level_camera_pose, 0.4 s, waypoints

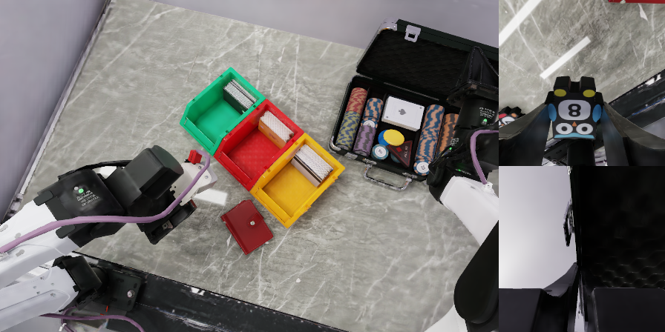R 426 525 358, 35 -21 91, 7 98 20, 5. L -165 638 82, 27 95 13, 58 -5 -81, 53. Camera 766, 0 96 27, 100 0 0
R606631340535479591507598520005 L459659271527595513558495419053

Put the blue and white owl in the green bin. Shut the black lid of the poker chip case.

R604632333532465588512594533000 L464658285521595522585494447013
